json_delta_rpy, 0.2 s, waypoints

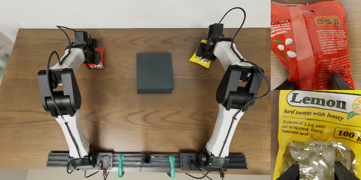R 553 -336 29, 37 -18 -91, -44 -90 0, 37. L 528 281 28, 41 -3 -91, -7 -100 0, 32. Camera 68 35 794, 34 2 -94, 1 -100 -2

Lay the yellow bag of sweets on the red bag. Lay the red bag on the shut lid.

{"right": {"position": {"x": -3.3, "y": 4.1, "z": 46.5}, "rotation": {"roll": 0.0, "pitch": -0.3, "yaw": 3.6}, "grip": 0.29}, "left": {"position": {"x": -5.5, "y": -10.0, "z": 43.3}, "rotation": {"roll": 0.3, "pitch": 0.2, "yaw": -2.8}, "grip": 0.24}}
